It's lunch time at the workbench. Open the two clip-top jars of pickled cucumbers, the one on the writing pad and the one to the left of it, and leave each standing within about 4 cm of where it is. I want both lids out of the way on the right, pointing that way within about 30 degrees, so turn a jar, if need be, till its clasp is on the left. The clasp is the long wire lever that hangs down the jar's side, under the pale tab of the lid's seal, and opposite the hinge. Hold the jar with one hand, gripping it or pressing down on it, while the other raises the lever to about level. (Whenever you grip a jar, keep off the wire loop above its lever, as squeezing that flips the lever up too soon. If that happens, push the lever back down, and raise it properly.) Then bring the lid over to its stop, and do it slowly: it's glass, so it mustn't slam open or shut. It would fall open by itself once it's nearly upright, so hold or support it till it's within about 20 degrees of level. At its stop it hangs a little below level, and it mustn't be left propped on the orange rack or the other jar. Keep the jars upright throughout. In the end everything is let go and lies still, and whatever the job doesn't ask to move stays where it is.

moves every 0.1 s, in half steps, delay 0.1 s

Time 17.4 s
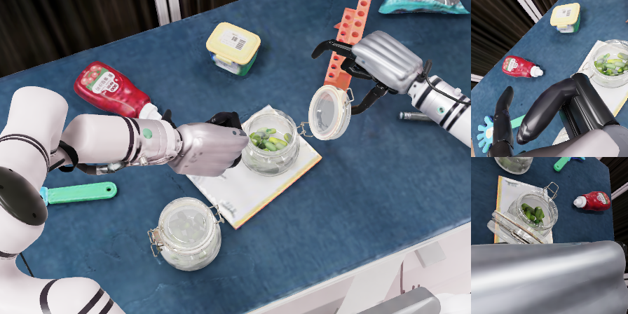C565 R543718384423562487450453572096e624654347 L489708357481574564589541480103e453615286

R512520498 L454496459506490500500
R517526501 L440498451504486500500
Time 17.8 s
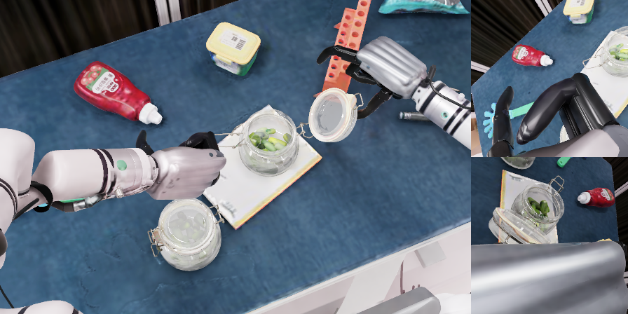C565 R545722384423562487450453572096e625657346 L480707349477572566590542486103e447612278

R509524499 L459500457506490500500
R513530499 L445504445504486500500
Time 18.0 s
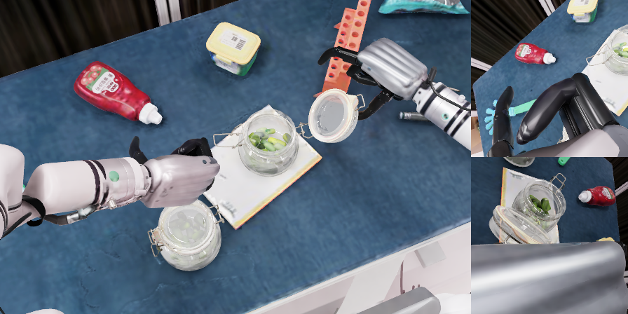C565 R546724384422562487450452572096e625658345 L477707345476570567590542489103e446611274

R507518499 L466500468503490499500
R503520497 L469504465504490500500
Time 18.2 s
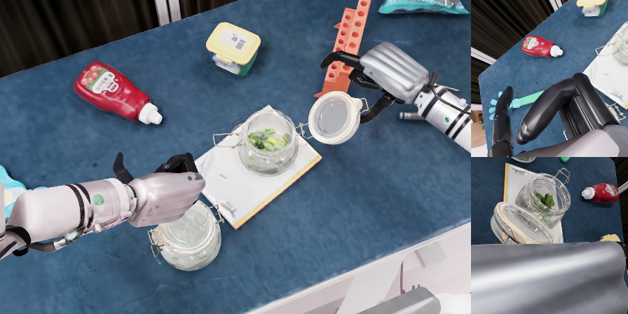C565 R547727384423562487450453572096e625660344 L473707340473569567591542493103e443611269

R505526498 L463506454506490500500
R508532497 L449514442504484500500
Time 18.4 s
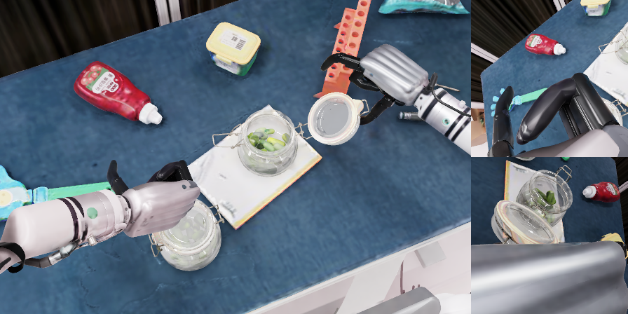C565 R548729385422562487450452572096e625662344 L470708337472567568591542496103e442611266

R503518497 L469508465504490500500
R499518497 L472514462503490499500
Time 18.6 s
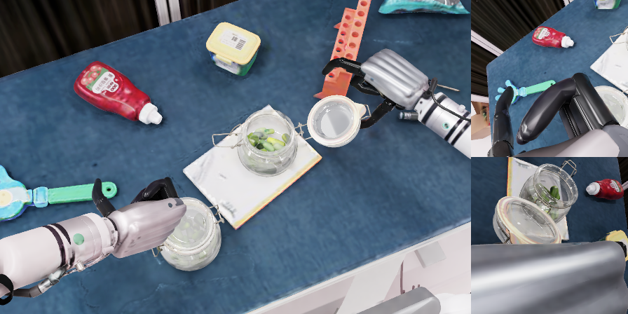C565 R548731384423562487450453572096e624665343 L466709332469566568591542501103e440611261

R499524497 L467518454506488500500
R502532496 L458526439506484500500
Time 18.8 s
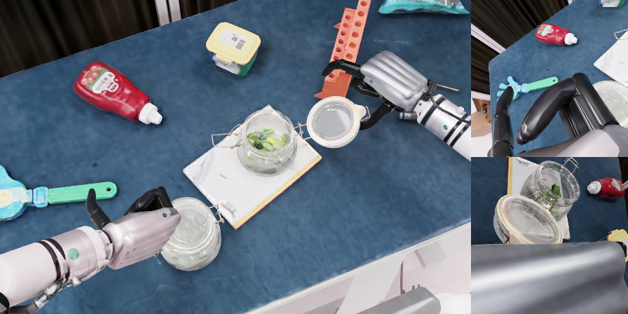C565 R548733385423562487450452572096e624666343 L464709329468565569591542503103e439612259

R499520497 L474516463503488499500
R497520497 L482526466503488497500
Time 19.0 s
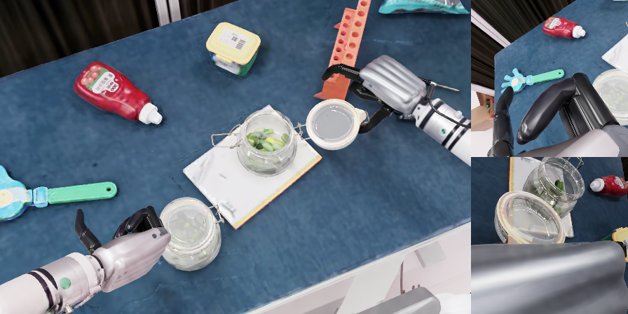C565 R549736385423562487450452572096e623669342 L460712322463563569590543509103e437614253

R494526498 L478538458509486499500
R493534497 L473550445507482499500
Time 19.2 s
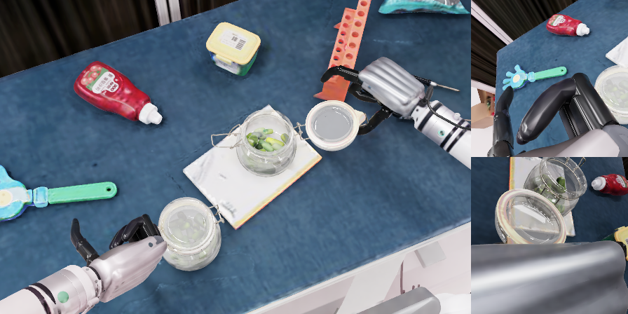C565 R548737385422562487450452572096e623670341 L459713321462561569590542512103e436615251

R495522496 L485530470503488497500
R502510496 L490538478501494498500
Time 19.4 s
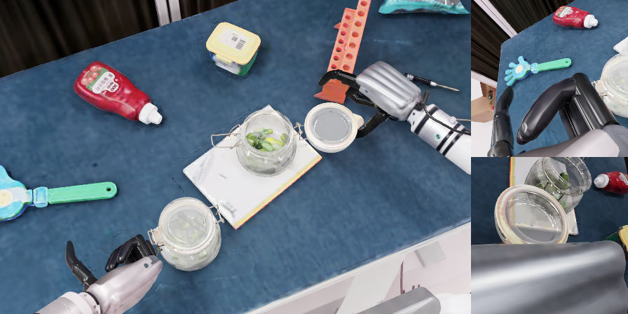C565 R548741385422562487450452572096e621674340 L456719315458559569589542519103e434621246

R507504499 L491554479
R509506499 L492570468501496498500
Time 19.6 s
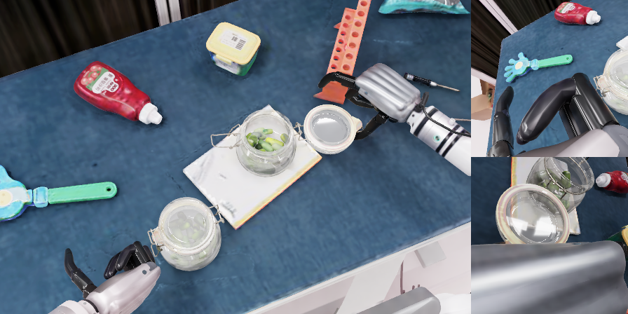C565 R548742385423562487450452572096e621674339 L455723313457558569589541521103e433626245

R505504498 L496542479
R507502499 L500538489
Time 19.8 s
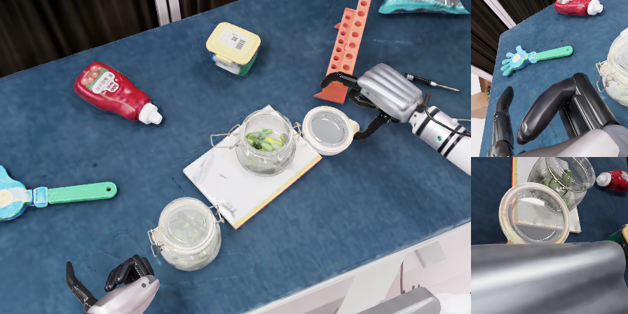C565 R549742385422562487450452572096e621675339 L454729310456558569589541522103e432632243

R510500498 L502544496
R511500500 L502548494
